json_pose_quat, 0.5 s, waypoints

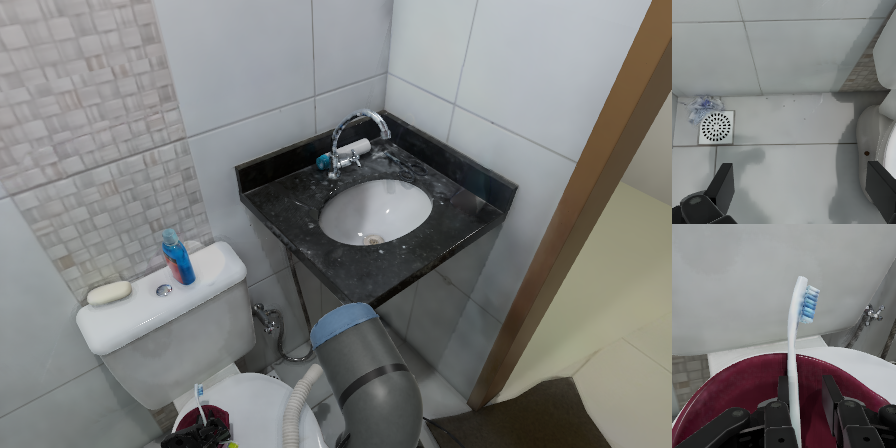R 436 -9 -374, 80 -38 -47, -32 -93 19, 24. L 371 363 -70, 47 1 -88, 2 -100 0, 87. Camera -118 1 701, 60 -43 -68, -58 -81 1
{"right": {"position": [0.436, -0.009, -0.374], "rotation": [0.168, 0.852, -0.094, 0.487], "gripper": 0.024}, "left": {"position": [0.371, 0.363, -0.070], "rotation": [0.004, -0.970, -0.007, -0.245], "gripper": 0.087}}

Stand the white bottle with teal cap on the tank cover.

{"right": {"position": [0.419, 0.000, -0.363], "rotation": [0.167, 0.852, -0.094, 0.488]}, "left": {"gripper": 0.088}}
